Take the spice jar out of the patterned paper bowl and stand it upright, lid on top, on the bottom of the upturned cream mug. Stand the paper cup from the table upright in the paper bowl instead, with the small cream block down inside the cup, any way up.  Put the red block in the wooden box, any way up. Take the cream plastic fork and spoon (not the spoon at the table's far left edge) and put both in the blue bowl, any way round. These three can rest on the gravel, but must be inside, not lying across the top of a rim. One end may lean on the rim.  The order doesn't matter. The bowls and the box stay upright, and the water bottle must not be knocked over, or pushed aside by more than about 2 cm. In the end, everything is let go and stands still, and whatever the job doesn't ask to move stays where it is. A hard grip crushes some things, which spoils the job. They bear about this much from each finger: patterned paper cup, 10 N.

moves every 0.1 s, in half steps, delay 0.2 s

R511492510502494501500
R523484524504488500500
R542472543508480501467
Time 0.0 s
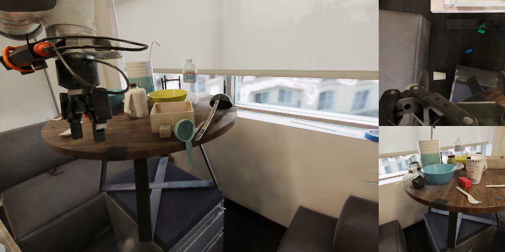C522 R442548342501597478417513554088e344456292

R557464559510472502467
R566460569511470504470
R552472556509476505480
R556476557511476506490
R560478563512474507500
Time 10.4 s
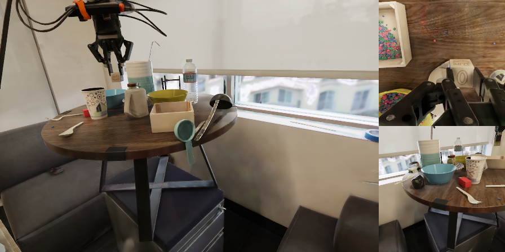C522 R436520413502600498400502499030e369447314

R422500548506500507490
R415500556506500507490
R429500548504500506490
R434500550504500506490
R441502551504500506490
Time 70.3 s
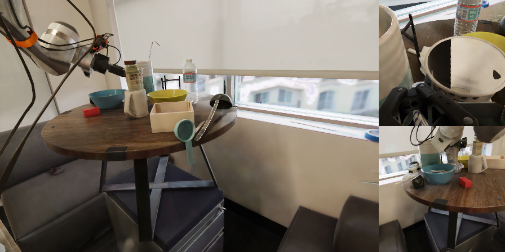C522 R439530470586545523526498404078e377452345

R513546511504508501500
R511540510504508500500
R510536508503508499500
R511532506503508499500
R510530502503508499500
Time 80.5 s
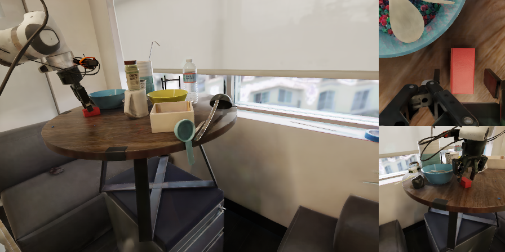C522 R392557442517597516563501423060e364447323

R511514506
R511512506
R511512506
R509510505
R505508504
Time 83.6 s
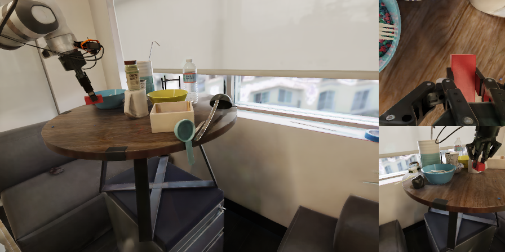C522 R406543430523597512548499412029e359448311

R547482432501506503490
R548482428501508503490
R556480423501508503490
R547482432501506503490
R550482433500506500490
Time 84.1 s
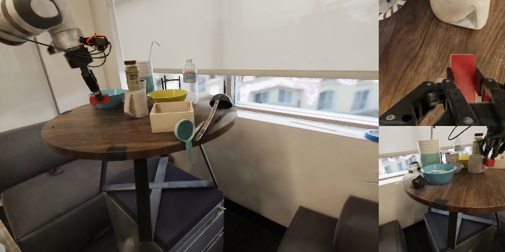C522 R418541419523597510541500409029e358449306

R555482433500508500490
R564482430500508500490
R555484439
R559486443499506497490
R564486447499508497490
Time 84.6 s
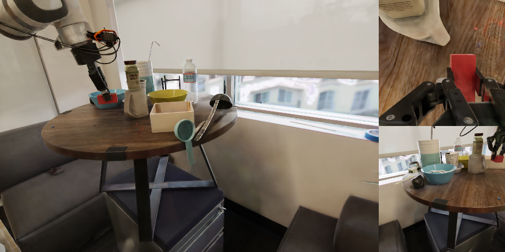C522 R429539410522597509533501406029e356450302

R575484447498510499490
R563484455498506499490
R572484467498506499490
R579486478498508499490
R592488483497510501490
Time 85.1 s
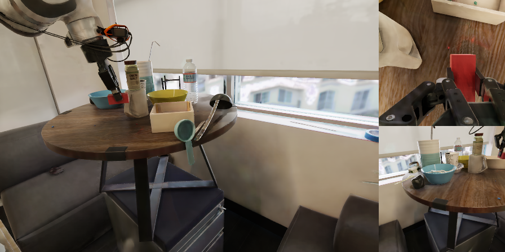C522 R442537401524597507526501403029e357450302

R581492489497508501490
R587496502497506501490
R591496513496506499490
R600496518496508499490
R587498517498506499490
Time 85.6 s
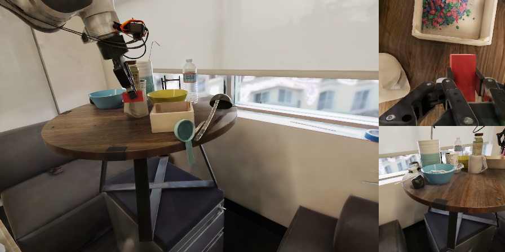C522 R455536398524597506518501402029e361449307

R592500521498508499490
R595502525498508499490
R603502527499508497490
R583502524501506498490
R571528522501506498490
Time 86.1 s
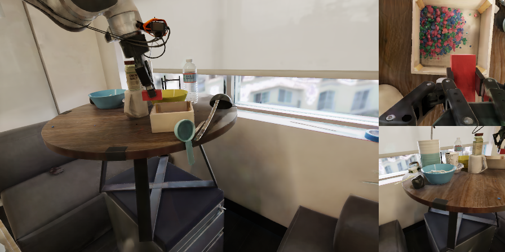C522 R470536400524597503511500401029e370447317

R559548520
R547550517500504500490
R534554513
R524550511
R514544509
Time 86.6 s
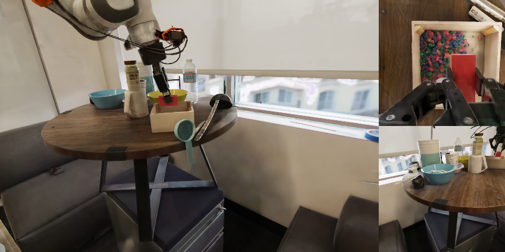C522 R480542403524597501508499400029e378448325

R509536505
R505532504
R504526501
R503522499
R503520499
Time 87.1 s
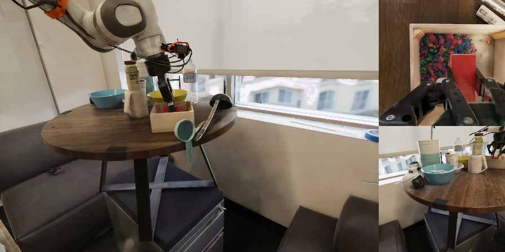C522 R482550404523597500507498400029e382449329

R501520498
R501516498
R501514498
R503512499
R503508499
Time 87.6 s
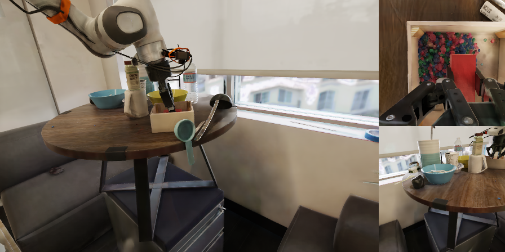C522 R482554404523597500507498400029e383449330

R503506499
R503504499
R501502496
hold
hold
